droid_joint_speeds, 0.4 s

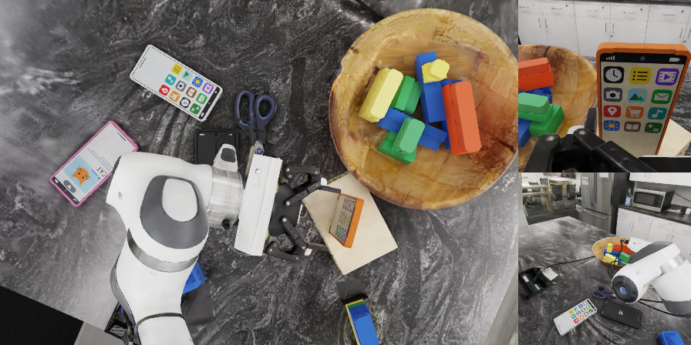R joints 26 11 11 -120 -52 78 -39, 449 67 167, 3 -94 -34, -100 -3 0, 88. Camera 499 204 972, -1 -1 -100, 25 -97 0

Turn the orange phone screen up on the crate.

[-0.02, -0.01, -0.03, -0.01, 0.00, 0.02, -0.02, 0.00]
